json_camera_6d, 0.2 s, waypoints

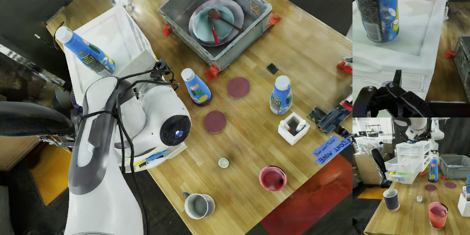R -105 -139 792, -31 -49 82, 77 -63 -9, 83. Camera 979, -33 -28 -90
{"arm": {"position": [-0.105, -0.139, 0.792], "rotation": [-0.560, -0.601, -0.570, 0.770, -0.632, -0.089], "gripper": 0.083}}

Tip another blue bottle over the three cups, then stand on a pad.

{"arm": {"position": [-0.223, -0.156, 0.737], "rotation": [-0.535, -0.617, -0.577, 0.791, -0.606, -0.085], "gripper": 0.083}}
